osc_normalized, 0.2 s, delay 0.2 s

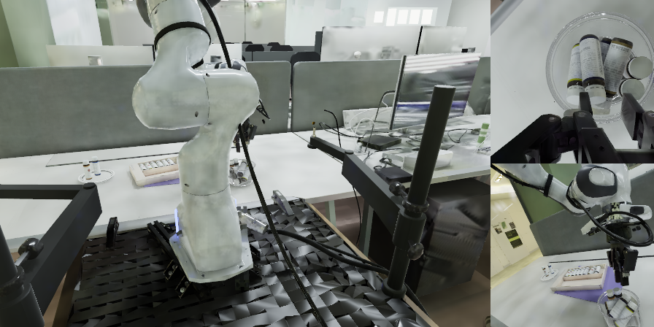R 461 -235 121, -43 7 -90, 66 70 -26, 26. Camera -618 106 525, 88 -29 -38, -31 -95 0

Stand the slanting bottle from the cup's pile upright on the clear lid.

[0.000, -0.035, -0.009, 0.007, 0.013, 0.004, 0.37]
